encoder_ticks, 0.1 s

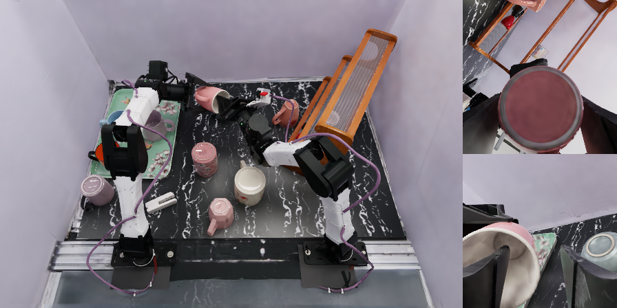R joints 39 118 66 64 18 36, 475 39 213, 91 35 20, 40 -68 -61, 57. L joints -5 126 110 -36 59 -75, 485 102 207, 25 -88 -40, 61 -18 77, 78. Camera -179 20 953, 50 1 -86, 0 -100 -1
2496,3389,2797,2772,2248,2460,57,1992,3485,3302,1640,2718,1196,78

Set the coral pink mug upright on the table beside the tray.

2496,3389,2797,2772,2248,2460,54,1992,3485,3302,1640,2718,1196,38
